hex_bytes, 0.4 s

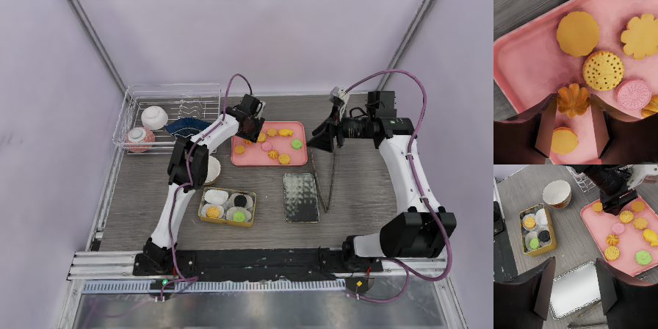R 186 662 477, -88 36 32, 41 22 88, 50. L -7 914 664, 22 85 48, 91 0 -42, 43. Camera 944, -2 86 50, 100 2 0

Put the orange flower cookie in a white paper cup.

80080080080080080072A8527FD4FD8328D1786A69
